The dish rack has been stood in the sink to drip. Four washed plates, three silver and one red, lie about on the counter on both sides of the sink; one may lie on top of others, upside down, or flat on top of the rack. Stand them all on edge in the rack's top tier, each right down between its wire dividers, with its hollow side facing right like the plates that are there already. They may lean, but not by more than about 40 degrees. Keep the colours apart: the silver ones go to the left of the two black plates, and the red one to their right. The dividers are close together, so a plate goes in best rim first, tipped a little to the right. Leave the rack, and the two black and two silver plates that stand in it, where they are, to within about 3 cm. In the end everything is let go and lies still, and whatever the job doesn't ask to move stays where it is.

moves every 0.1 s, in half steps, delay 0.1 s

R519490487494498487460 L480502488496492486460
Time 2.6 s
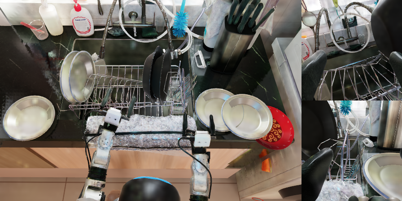C561 R542694340504480598600495495078e537709249 L473690361529477593594524477078e452705269

R537482477486496474460 L459502479492486473460
R552474469483496464466 L440496472489480461466
R558474468481498464485 L434490470489480459485
R564482467479500466494 L433488468489480459495
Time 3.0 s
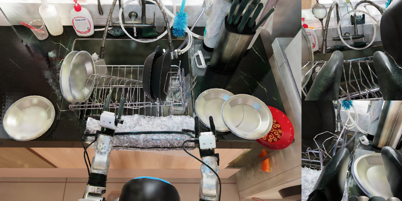C561 R547692337497488599597477500034e543707246 L466691357518479596598509484034e453706264

R568490467480502468500 L433486466487480459500
R572498466480502468500 L431484465487478459500
R575500468479504466500 L429482465485480460500
R575502468479504466500 L425484465485480460500
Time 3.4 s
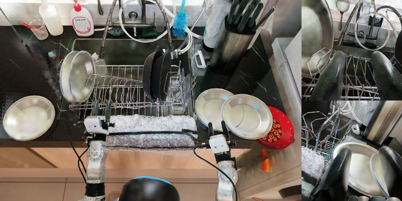C561 R557691331495502600590457506031e553703241 L454688352500484599599484498032e455707259

R573502468479504466500 L423488464483482462500
R553500477487504477500 L448498474488488473500
R553500477489506477500 L448504474489488475500
R557502474487506476500 L438508474488484471500
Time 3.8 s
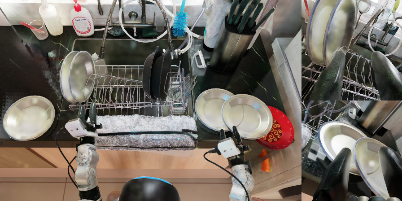C561 R566693326495515599581443512031e560698237 L443686346487492599593465510032e455707257

R554500479489506475500 L447508477489488475500
R554498479489506475500 L445512477490488473500
R559500474486504472500 L438516474492486471500
R553498477489504475500 L447512479495488474500
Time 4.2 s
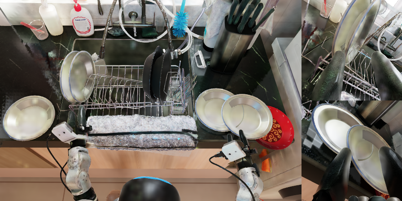C561 R572694323498524597573434518031e563694234 L432687342477501597585452521032e455707257

R553496477488504473500 L446516475494486472500
R555496475486504470500 L442520471494484469500
R552492479488506473500 L452518476495488474500
R552492479490504473500 L452522474494488472500
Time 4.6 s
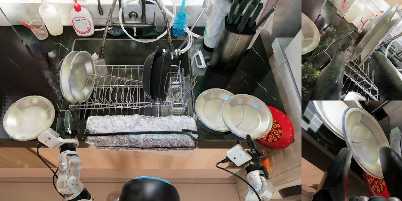C561 R579696319501533594561425526031e567690231 L422690338468508594573439530032e454707258

R555494477488504469500 L444524469494486469500
R548492480491504475500 L456518475495488474500
R547490486490504473500 L456518471496488472500
R549492488486504470500 L451522464496486468500
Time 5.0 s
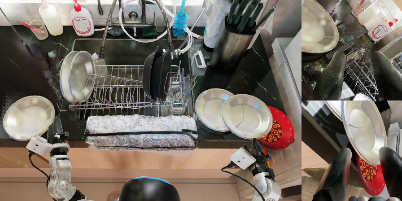C561 R584697316505540591550420532031e569686230 L414693333461517591560429538032e452707258

R543492488488504473500 L440526455495482460500
R531490492496504486500 L446524457493482463500
R524486495503506496500 L464518468494488472500
R522484497503506496500 L470514474497490476500
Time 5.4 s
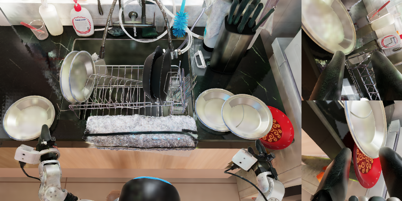C561 R587698315509545589540417539031e570683230 L404697326456528585539420546032e450706258

R520484497503506496500 L473512475497490478500
R520484497503506496500 L471510476497490478500
R516488498504504497500 L475508479496492482500
R512492498 L484506486496496488500
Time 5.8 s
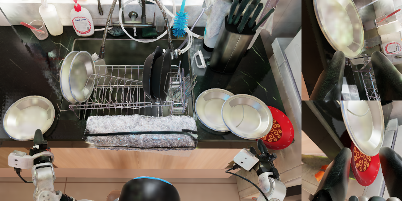C561 R589697314511544589540416537031e570683230 L400699322455535582526417549032e447706258

R504496499 L487506490496496488500
L487508492496494488500
L483508492498494486500
L485506494498494486500
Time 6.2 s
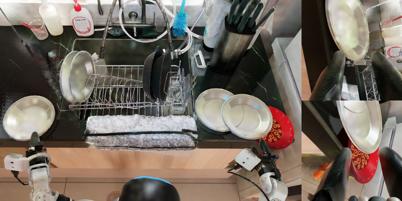C561 R590696314512544589540416536031e570683230 L398700321454539580519417552032e446705258

L483506494498494484500
L487504496498494488500
L492502497499498492500e496498515
L496498499e500498512
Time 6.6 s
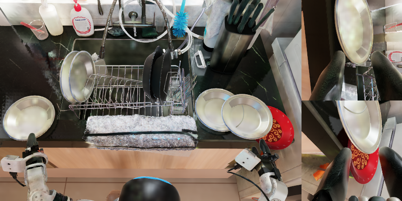C561 R590696314512544589539416536031e570683230 L395701320454544577509416553032e444704259

hold
hold
hold
hold
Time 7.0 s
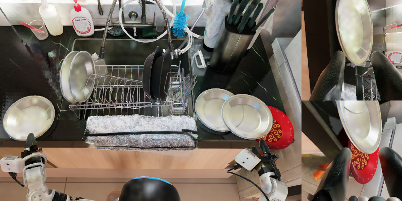C561 R590696314512544589539415536031e570683230 L395701320455545577508416553032e444704261

hold
hold
hold
L499514506507494489500
L498526514513486478500
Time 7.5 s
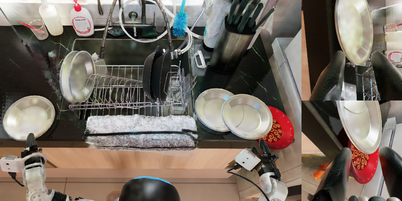C561 R590696314512544589539415536031e570683230 L395701320455545577508416553032e444704261

L495534521518480469500
L492536519518478467500
L487534524514482472500
L485528526511486478500
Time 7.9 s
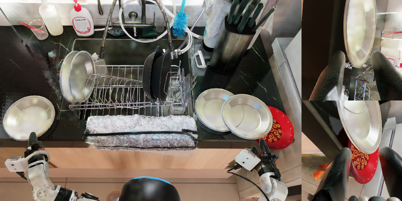C561 R590696314512544589539415536031e570683230 L395707323456545578488411544032e449705265

L486522528508490485500e509492535
L490512519505494491500e508494531
L492508515
L494506513
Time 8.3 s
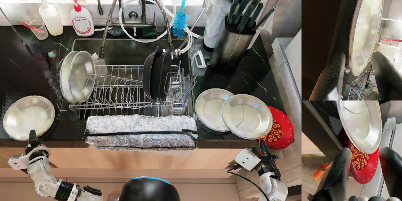C561 R590696314512544589539415536031e570683230 L392710327455545577477411539032e450704270

L492502519
L495500523
L495498523
L497498525
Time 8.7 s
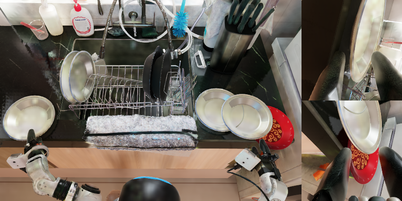C561 R590696314512544589539415536031e570683230 L390712329455546577477411539032e449703271

L501498520
L504498516
L505498509
L505498509
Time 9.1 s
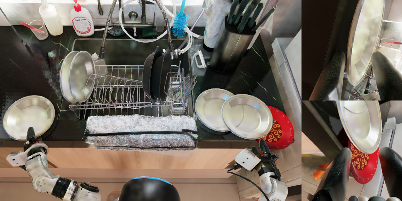C561 R590696314512544589539415536031e570683230 L390712330455545577477411539032e448703272

L505498509
L505498507
L503498504
hold
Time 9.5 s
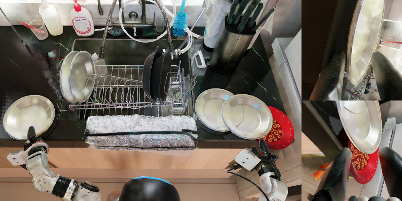C561 R590696314512544589539415536031e570683230 L390712331455545577477411539031e448703272

hold
hold
L500498502502500500469
L500498502502500500469
L500498500502500500482
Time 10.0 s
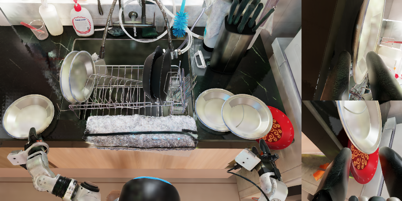C561 R590696314512544589539415536031e570683230 L390712331455546577477411539013e448703272

L500498500502500500494
L500498500502500500494
L500498500502498500494
hold
hold
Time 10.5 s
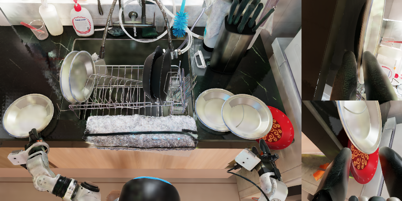C561 R590696314512544589539415536031e570683230 L390712331455545577477411539007e448703272

hold
hold
L500452498496506517494
L501404494492510531494
L508366499492514543494
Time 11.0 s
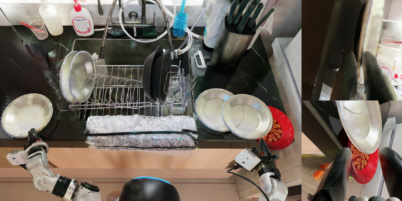C561 R590696314512544589539415536031e570683230 L390708331454545577481411540007e447702273

L515358506494516545494
L522366511494518545494
L526370513494518543494
L537378519494516543494
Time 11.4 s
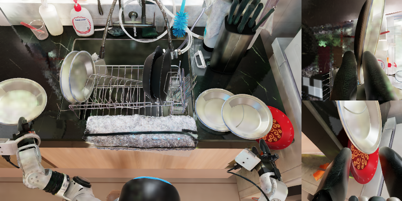C561 R590696314512544589539415536031e570683230 L391683331450534579509411544007e441698276

L541382523494516543494
L550394526494516543494
L554400527494514543494
L565418532494514543494
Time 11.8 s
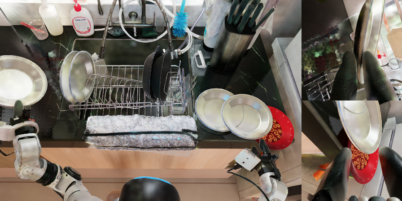C561 R590696314512544589539415536031e570683230 L398661335450522584536417543007e435690282

L569426533494512543494
L571448533491510541494
L568462529491508539494
L551480524492504529494
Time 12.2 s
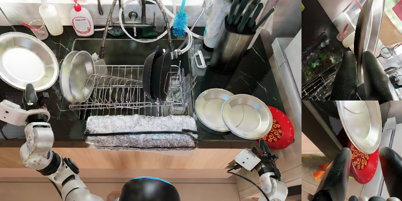C561 R590696314512544589539415536031e570683230 L411648341454510588560431540007e434684287

L551490524492504529494
L556498525490502534494
L547502522491502527494
L549512524492502529494
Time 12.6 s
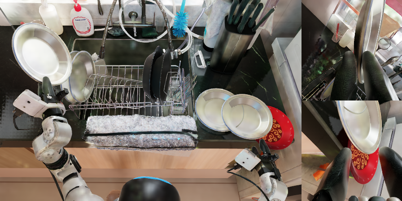C561 R590696314512544589539415536031e570683230 L423645345457505590575446539007e435682289

L554520525488502532494e506504501
L541518521491500525494e504504499
L535526520489500526494
L535536522487500528494
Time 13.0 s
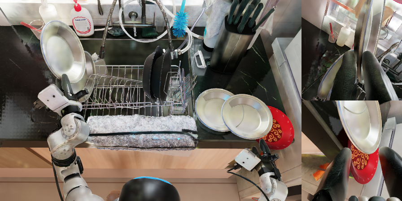C561 R590696314512544589539415536031e570683230 L433648349461502592585463537007e437683289

L538548527483502537494
L534550526481500541494
L519552524481500541494
L509548523483498539494
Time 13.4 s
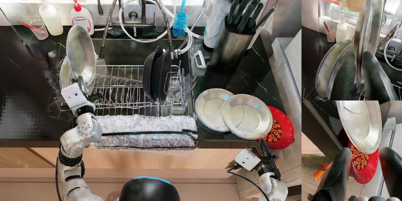C561 R590696314512544589539415536031e570683230 L442656354465503594593487535007e437685289

L494532515487496526494
L489526511491496523494
L483524510493496523494
L483524510493496523494
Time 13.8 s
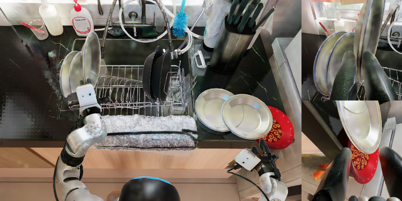C561 R590696314512544589539415536031e570683230 L445663356469505595595507531007e436685287

L481510509496494515494
L479506507500492512494
L476506505500492512494
L474506503500494512494
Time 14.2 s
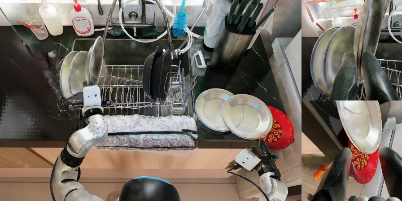C561 R590696314512544589539415536031e570683230 L447668358472507596594520527007e434685286

L476502505502494512494
L474502505502494512494
L476498505504494512494
L474492503505492505494
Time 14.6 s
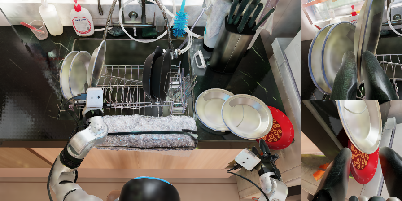C561 R590696314512544589539415536031e570683230 L447671358474507596593529523007e432684284

L474486503506490501494
L474484501508488499494
L474482501508488499494
L474482501508488497494
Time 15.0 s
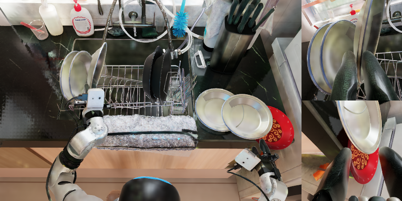C561 R590696314512544589539415536031e570683230 L447672358474507596592531522007e432684284

L474482501506490497494
L478482501506492497494
L486486500506494499494
L492492501
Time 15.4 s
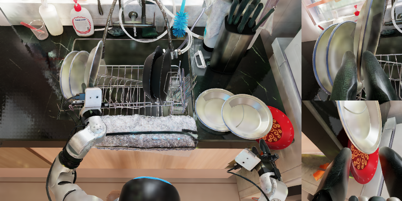C561 R590696314512544589539415536031e570683230 L444671358471506596592530526007e431684284

L496496501
hold
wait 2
L502530502496506501494
L503556504494510501494
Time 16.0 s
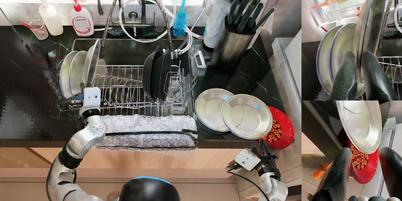C561 R590696314512544589539415536031e570683230 L443670359470505595592530527007e431684283

L502550502494508503494
L504534501500506500494
L504528499501502496494
L506538499499500492494
